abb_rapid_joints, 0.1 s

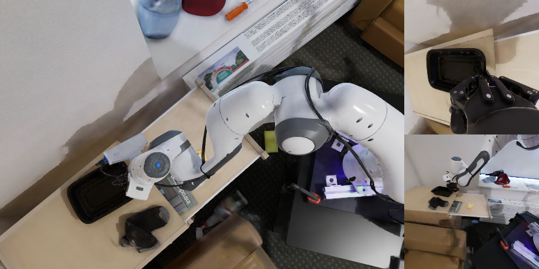R joints -11 63 29 -85 -58 157 -85, 748 200 35, 36 9 -93, -66 -67 -33, 11. Camera 484 232 1409, 4 -16 -99, -97 -23 0
MoveAbsJ [-10.8,63.0,28.6,-85.0,-58.1,157.1,-85.2], vmax, fine, tool0;
g_MoveTo 11.4;

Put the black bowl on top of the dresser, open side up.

MoveAbsJ [-11.0,62.9,28.6,-85.3,-58.2,157.1,-85.1], vmax, fine, tool0;
g_MoveTo 35.7;
